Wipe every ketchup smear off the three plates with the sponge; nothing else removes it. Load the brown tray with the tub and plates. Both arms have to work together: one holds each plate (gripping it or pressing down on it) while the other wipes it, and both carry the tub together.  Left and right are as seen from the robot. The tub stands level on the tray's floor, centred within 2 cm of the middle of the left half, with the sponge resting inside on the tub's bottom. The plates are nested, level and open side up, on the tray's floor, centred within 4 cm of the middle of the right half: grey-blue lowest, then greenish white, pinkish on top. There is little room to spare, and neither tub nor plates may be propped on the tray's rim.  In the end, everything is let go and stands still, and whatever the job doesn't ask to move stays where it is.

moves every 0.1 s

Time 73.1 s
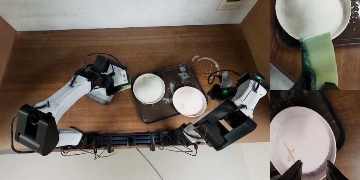C568 R595682314477594524594528479028 L486681323555582513524499403018

R516497494498502497500
R515497495498502497500
R514497496498502497500
R514496497498502497500
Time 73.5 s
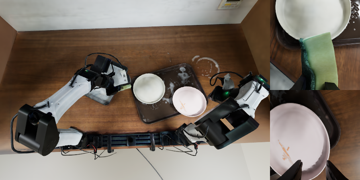C568 R598683312478595522593527475028 L486681323555582513524499403018

R515495496498503497500
R514495497498503497500
R512494499499502497500
R509494500500501497500
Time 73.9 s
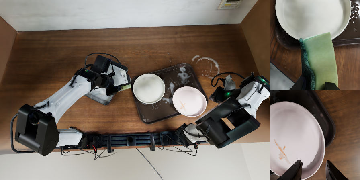C568 R599684311479596520593526473028 L486681323555582513524499403018

R508493501
R508493501
R507493501
R506495501
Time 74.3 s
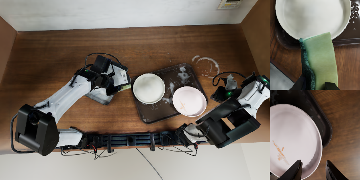C568 R601683311481596521593524472028 L486681323555582513524499403018

R503497500
R501499500
R501499500
hold
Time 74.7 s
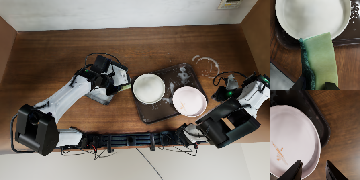C568 R602682311482596521593524472028 L486681323555582513524499403018

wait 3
R500511497503501500500
R499522495506502499500
R494531493509502500500
R485531493510501502500
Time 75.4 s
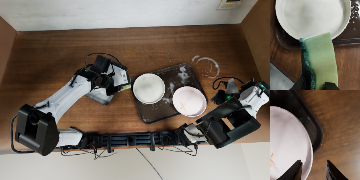C568 R604690309485595525592523468028 L486681323555582513524499403018

R486517497509499502500
R486514500507498501500
R488514502506498500500
R486517500504498501500
